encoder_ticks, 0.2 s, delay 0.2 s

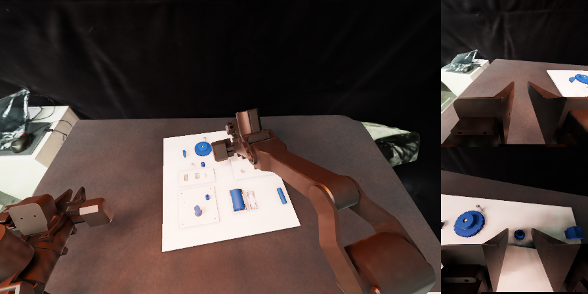R joints 17 127 90 -9 0 0, 553 -87 42, 67 19 -72, 28 -96 0, 40. L joints 10 63 19 26 -1 0, 340 313 138, 93 18 -31, 19 -98 0, 23. Camera 164 -24 556, 59 -2 -81, -2 -100 1
2236,3493,3068,1949,2050,2050,40,2163,2765,2260,2348,2042,2050,23

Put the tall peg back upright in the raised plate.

2236,3484,3073,1935,2050,2051,50,2163,2765,2260,2348,2042,2050,23
